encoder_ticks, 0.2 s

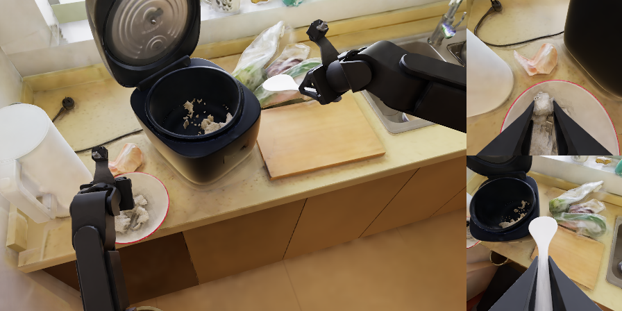R joints -81 50 84 -98 -88 -24 48, 556 -211 278, 57 30 -76, 41 -91 -6, 16. L joints 22 -7 2 85 10 -9 -67, 548 229 80, 65 -10 -75, -14 -99 1, 28. Camera 113 71 773, 54 -15 -83, -27 -96 0
1128,2617,3001,935,1052,1781,2597,16,2298,1971,2067,3020,2158,1941,1286,28

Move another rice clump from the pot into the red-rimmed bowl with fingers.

1128,2617,3001,935,1052,1781,2597,0,2295,1966,2065,3002,2154,1937,1298,25
